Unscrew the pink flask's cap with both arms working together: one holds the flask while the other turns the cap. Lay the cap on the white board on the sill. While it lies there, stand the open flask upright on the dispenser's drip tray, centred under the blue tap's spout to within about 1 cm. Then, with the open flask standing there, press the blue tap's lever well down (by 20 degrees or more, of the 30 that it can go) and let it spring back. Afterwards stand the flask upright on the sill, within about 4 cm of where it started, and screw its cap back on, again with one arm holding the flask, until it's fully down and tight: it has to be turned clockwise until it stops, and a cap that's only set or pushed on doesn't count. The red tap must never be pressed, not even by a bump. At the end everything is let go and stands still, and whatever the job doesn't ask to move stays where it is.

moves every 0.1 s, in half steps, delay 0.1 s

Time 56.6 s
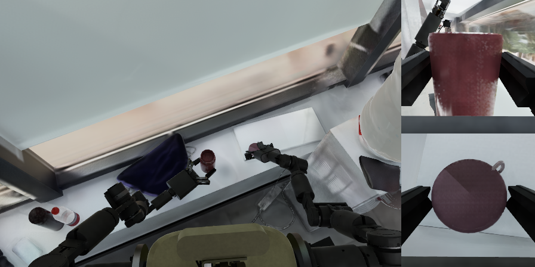C565 R563877403480584550593500537076e594773297 L506832369576508564435501576066e441756296

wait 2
R501496498
R502492494
R504488491
R504486489
R507478483
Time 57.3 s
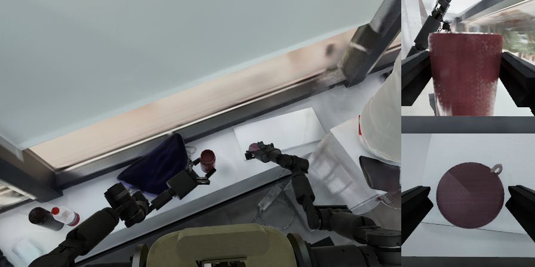C565 R563875402479584551593500537076e595774294 L506832369576508564435501576066e441756296

R509470478
R510464474
R511460472
R511456472
R511456468
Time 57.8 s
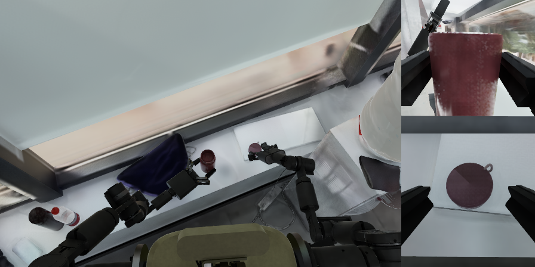C565 R565865396479584551593500537076e596779285 L506832369576508564435501576066e441756296

R508476480
R502496494
hold
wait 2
R493494497504498500500e501502492
R469474492513492501500e507508471
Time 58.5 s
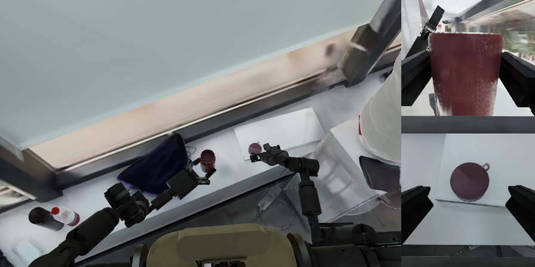C565 R566860393479583551593500538076e598781279 L506832369576508564435501576066e441756296

R433448480521482502500e516512448
R396422459528476505500e523514430
R365400429533470513500e530512413
R341380401533466520500e532508407
R344372378527470524500e531502411
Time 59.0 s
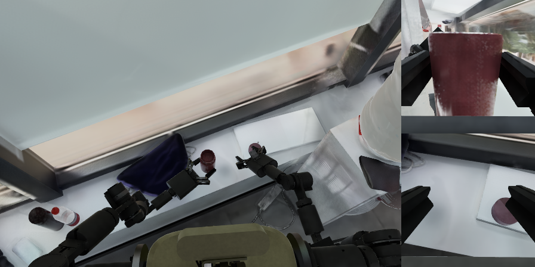C565 R540839382462567564583494555076e603783263 L506832369576508564435501576066e441756296

R363372373521472528500e529496421
R397392390516478526500e522494438
R441432432509488516500e515496463
R479476472502496505500e504498489
R498496495
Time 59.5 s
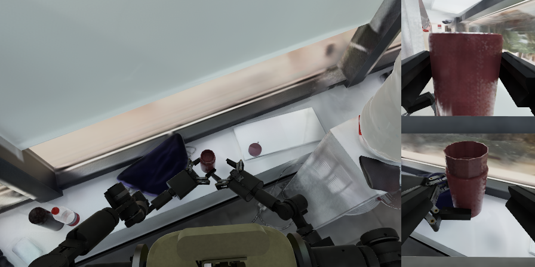C565 R513813357439547564572500569076e609783247 L506832369576508564435501576066e441756296

hold
hold
hold
R490508509e495502513
R470524527e488504541
R452540546e481504565
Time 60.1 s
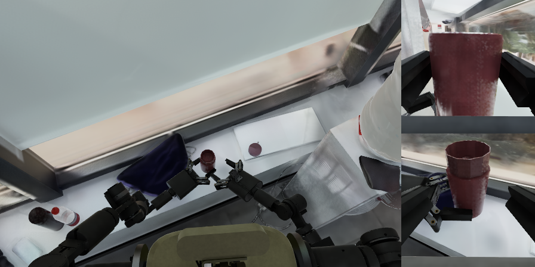C565 R511814358439547564572500569076e609783249 L507832369576508564435501576066e441756296

R444544555e477500581
R449538548e479498575
R465522534e486496551
R488506515e494498521
hold
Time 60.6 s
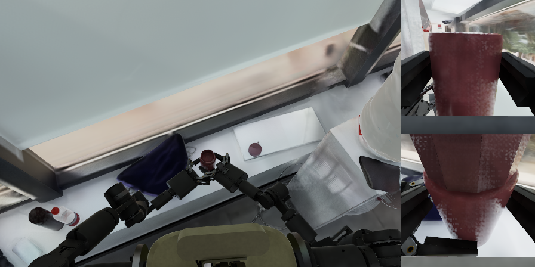C565 R500823369439547564572500569076e604783264 L507832369576508564435501576066e441756296

hold
hold
hold
R500500500500500500478
R498500499500500500478
R500500500500500500484
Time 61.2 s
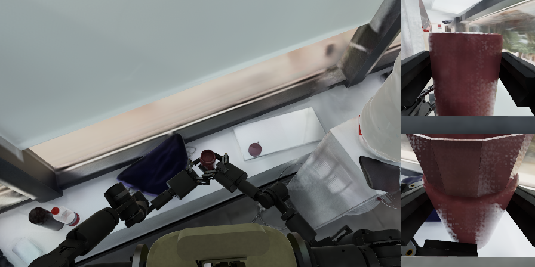C565 R500823369439546564572500569069e604783265 L506832369576508565435501576066e441756296

R500500500500500500489
R500500500500500500488
R500500500500500500488
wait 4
L500500500500500500514
L500500500500500500513
L500500500500500500511
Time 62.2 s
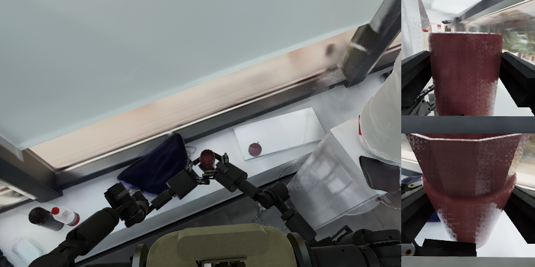C565 R500823369439547564572500569067e604783265 L506832369576508565435500576070e441756296

L500500500500500500505
hold
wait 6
L481500488e499500502
L443500458e501496503
L422494435e505494504
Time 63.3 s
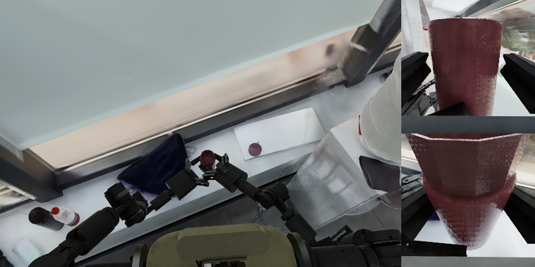C565 R500824369439547564572500569067e604783265 L504831367576507564435500576076e441756296

L440490444e503494503
L475494475e501498503
L495500496
hold
hold
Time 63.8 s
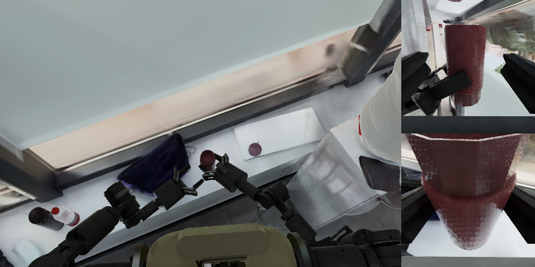C565 R500824369439547564572500569067e605783264 L493830358576507564435500576076e442755297

hold
R510508496e507500492
R539530479497504501490e529502471
R574558458496510505490e557502443
R610576438496512505490e581496420
R641580420497516503490e598484403
R663574408497520503490e608468396
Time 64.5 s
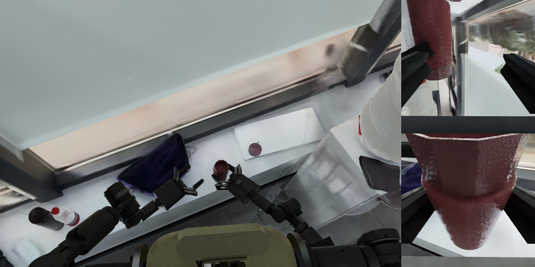C565 R518836359442546567577503564067e618782251 L493830358576507564435500576076e442755297

R675562399498520499490e610452397
R675546401500520496490e604440410
R662528407502516494490e593434427
R640512422500516496490e581436446
R608504439501510492490e560446463
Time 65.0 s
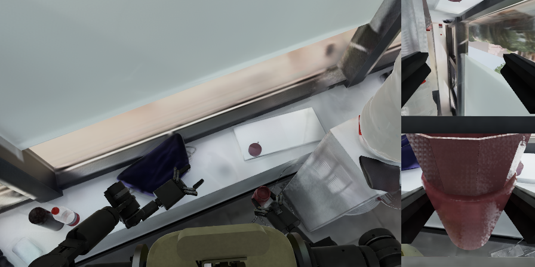C565 R563848334456547577587502549067e643769228 L493830358576507564435500576076e442755297

R563502465499508497490e534466479
R522500487e511488494
R505498498
hold
hold
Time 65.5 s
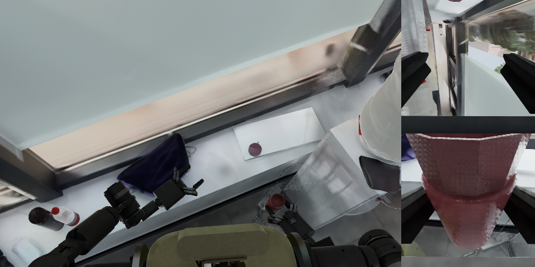C565 R574847328460547579589500545067e651762224 L493830358576507564435500576076e442755297

hold
R501500496e507498505
R507496488501500503490e515490506
R517494472500502506490e526480504
R530490462500502506490e539470505
R541486450499504508490e546460508
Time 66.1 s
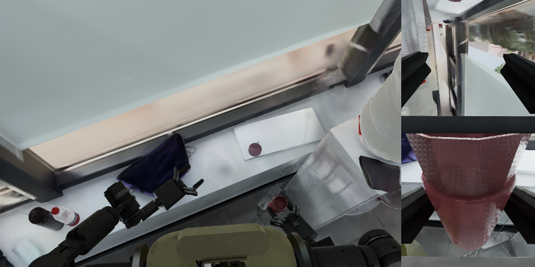C565 R577846325460546579590502544067e655759225 L493830358576507564435500576076e442755297

R555480442499504508490e553452512
R567480434497506507490e560444517
R580474433495508507490e560438524
R596468432495510507490e561432531
R610464434497510503490e558428538
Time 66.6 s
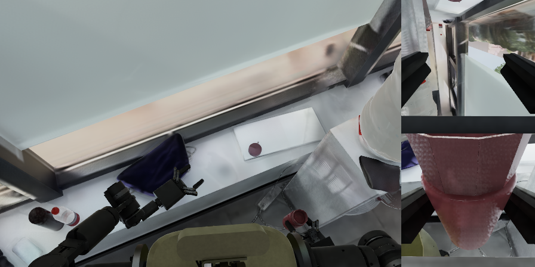C565 R595839308461544581592510538067e670745230 L493830358576507564435500576076e442755297

R619458437496510500490e555424545
R626450447494512498490e548424551
R628442454498512495490e543426556
R625436466498510493490e533432558
R619434476499508491490e528434560
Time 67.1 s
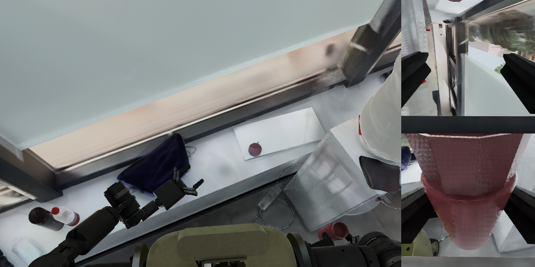C565 R628825294471547584596511527067e683726242 L493830358576507564435500576076e442755297

R612432484502506490490e520442559
R596432491502504490490e513450555
R581436497502502490490e508458550
R562446501503502493490e505468541
R544460502e502478529
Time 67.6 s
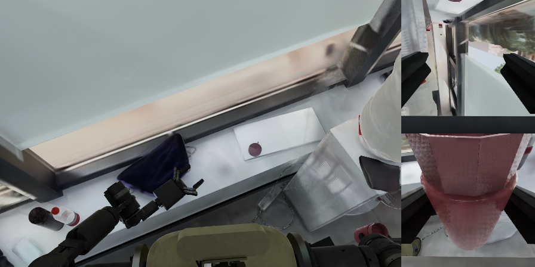C565 R653807291479547586597502522067e687712256 L493830358576507564435500576076e442755297

R525476501501500496490e502486518
R508492501e500496504
hold
hold
hold
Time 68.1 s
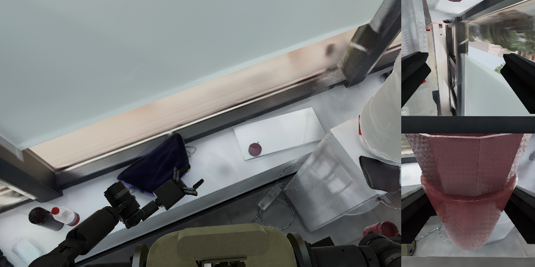C565 R658803292481547586598500522067e688710259 L493830358576507564435500576076e442755297

hold
R506510502e499502497
R520538510e500514485
R540570524499504502490e496528473
R564594540499510502490e494544465
R587606558500514500490e489556463
R602606573501520498490e485566468
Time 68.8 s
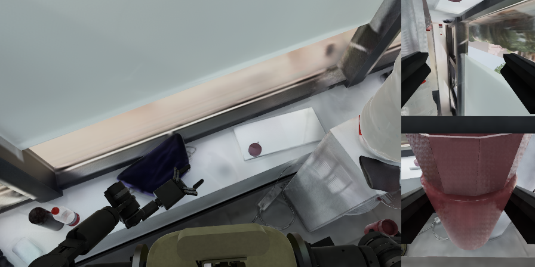C565 R670820298484548586598501517067e687717254 L493830358576507564435500576076e442755297

R612596576501526496490e480568475
R608576569503528499490e479562483
R589554552502524501490e482550491
R554530532500516500490e488530497
R518510514500506500490e496510500
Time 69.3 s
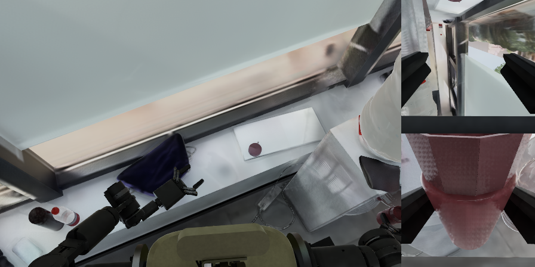C565 R696841314504548588600500495067e682731249 L493830358576507564435500576076e442755297

R503502503
hold
hold
hold
R497504529e499502508
R493514590e499508525
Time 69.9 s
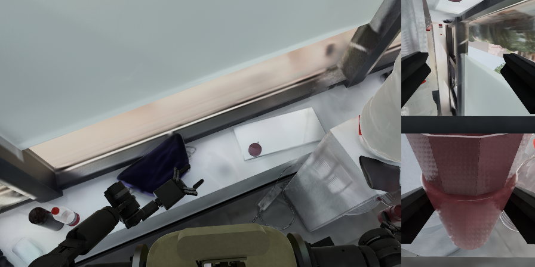C565 R698842316505548588600500494067e682732250 L493830358576507564435500576076e442755297

R488514633e499510540
R490504612e499506534
R495498550e499504514
R499500508
hold
